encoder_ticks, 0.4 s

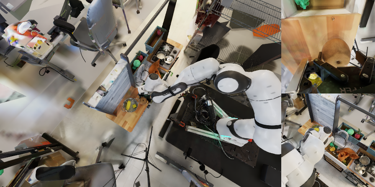R joints -24 70 32 -91 -20 151 -81, 643 125 146, -2 36 -93, -100 3 3, 89. Camera 558 315 1152, 14 -22 -96, -85 -53 0
1772,2846,2407,1017,1826,3762,1123,89

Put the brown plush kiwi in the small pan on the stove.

1781,2875,2408,1050,1835,3762,1125,89
